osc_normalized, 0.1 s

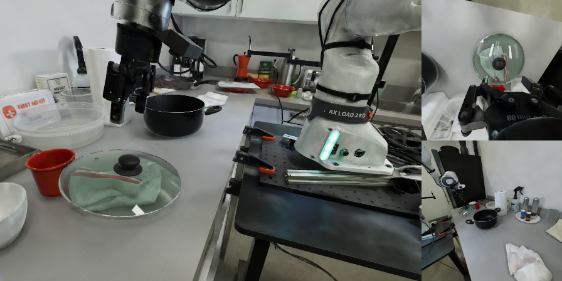R 427 220 193, 16 13 -98, -11 99 11, 89. Camera 181 562 352, 19 -87 -45, -96 -25 7

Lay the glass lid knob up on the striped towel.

[0.000, 0.000, 0.000, 0.000, 0.000, 0.000, -1.00]
